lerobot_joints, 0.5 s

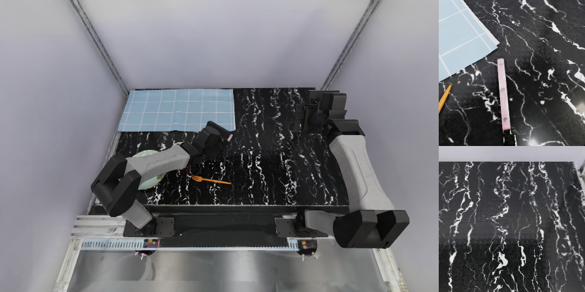R joints -1 72 72 -42 1 0, 337 -312 225, 74 -2 -67, -3 -100 1, 74. L joints -44 94 57 -7 -7 -5, 310 33 75, 60 -41 -69, -58 -82 -2, 44. Camera -116 9 853, 51 1 -86, 0 -100 -1
{"right_j1.pos": -0.6, "right_j2.pos": 72.4, "right_j3.pos": 72.0, "right_j4.pos": -41.5, "right_j5.pos": 0.7, "right_j6.pos": 0.2, "right_grip.pos": 100, "left_j1.pos": -43.6, "left_j2.pos": 93.6, "left_j3.pos": 56.6, "left_j4.pos": -6.9, "left_j5.pos": -7.1, "left_j6.pos": -5.0, "left_grip.pos": 60}

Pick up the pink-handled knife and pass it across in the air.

{"right_j1.pos": -0.6, "right_j2.pos": 72.4, "right_j3.pos": 72.0, "right_j4.pos": -41.5, "right_j5.pos": 0.7, "right_j6.pos": 0.2, "right_grip.pos": 100, "left_j1.pos": -43.7, "left_j2.pos": 96.1, "left_j3.pos": 59.9, "left_j4.pos": -7.9, "left_j5.pos": -11.2, "left_j6.pos": -10.3, "left_grip.pos": 59}
